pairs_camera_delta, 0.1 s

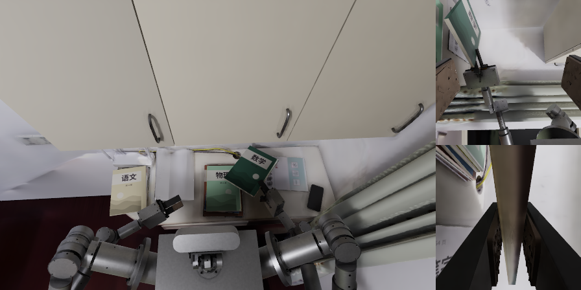R 224 201 1242, -43 -70 57, -7 -61 -79, 12. L -170 247 1038, 86 -44 27, 2 -50 -87, 77. Camera 1296, 1 -51 -86

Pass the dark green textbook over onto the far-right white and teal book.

R: position x=+118 y=-3 z=+53 rotation rx=-3.5 ry=+7.5 rz=+11.2 grip=-12 | L: position x=+4 y=+1 z=+1 rotation rx=-0.4 ry=-0.1 rz=+0.2 grip=+1
